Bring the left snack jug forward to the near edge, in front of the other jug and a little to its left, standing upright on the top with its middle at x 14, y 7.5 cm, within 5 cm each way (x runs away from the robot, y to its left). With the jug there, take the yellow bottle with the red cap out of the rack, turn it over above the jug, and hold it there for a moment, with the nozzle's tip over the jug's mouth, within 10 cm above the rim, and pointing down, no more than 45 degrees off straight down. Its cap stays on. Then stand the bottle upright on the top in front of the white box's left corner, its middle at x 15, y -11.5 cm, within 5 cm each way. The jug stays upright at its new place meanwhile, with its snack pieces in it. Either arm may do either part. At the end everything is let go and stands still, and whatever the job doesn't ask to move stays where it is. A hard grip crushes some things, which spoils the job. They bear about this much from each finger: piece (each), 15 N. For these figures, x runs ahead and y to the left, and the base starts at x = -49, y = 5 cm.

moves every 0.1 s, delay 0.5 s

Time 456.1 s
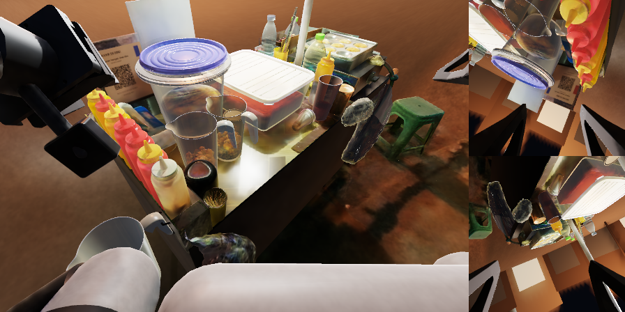C545 R578537316499563578413461530089e615565225 L453536317498566575416540463046e414563229

L512517513483492495500
L511515513483492496500
R501496500 L510511513483491496500
L511510512484491496500
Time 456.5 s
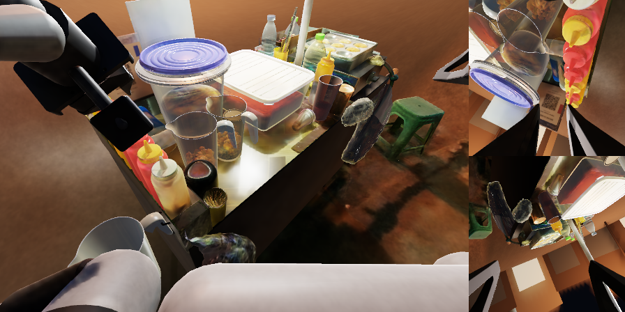C545 R578537316499563578413461530089e614565225 L457543323495580559425536445027e410554236

L511510513484491496500
R499505500 L512509513485492497500
R499507500 L513511513486493497500
R500506500 L512515514486492496500
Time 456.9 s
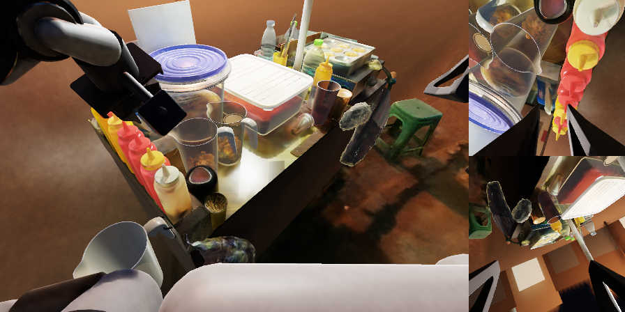C544 R577539319499562578413461530089e612566225 L460553331496592539436528428027e408545248

R500503500 L510520510490495497500
L508519507496498499500
L506517504497499499500e501487507
L505514504e501485506
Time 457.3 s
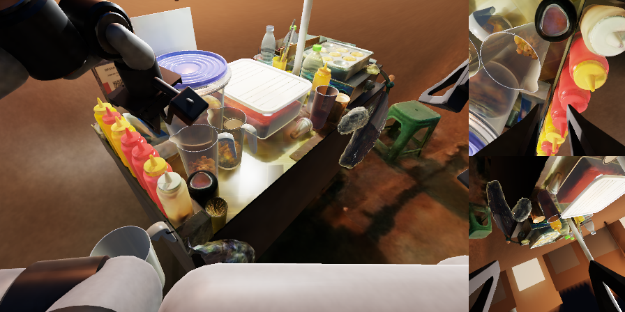C545 R578543316499563578413461530089e612568221 L465564334499599516448513415027e410538256

L505507503
L504500503
L502504501
L502507501
